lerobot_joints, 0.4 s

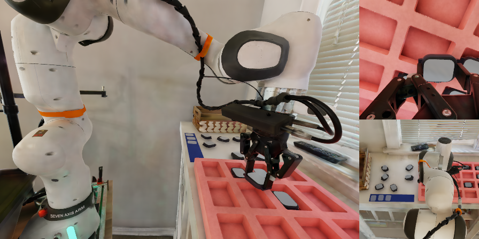R joints -6 -3 -24 -117 -1 115 -28, 464 -269 70, -1 0 -100, 3 100 0, 52. Camera 150 -474 286, 39 89 -26, 92 -38 7
{"j1.pos": -6.2, "j2.pos": -3.0, "j3.pos": -23.6, "j4.pos": -117.4, "j5.pos": -1.3, "j6.pos": 115.0, "j7.pos": -28.1, "grip.pos": 59}

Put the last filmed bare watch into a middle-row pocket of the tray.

{"j1.pos": -7.5, "j2.pos": -5.1, "j3.pos": -24.1, "j4.pos": -119.9, "j5.pos": -2.6, "j6.pos": 116.2, "j7.pos": -19.3, "grip.pos": 13}
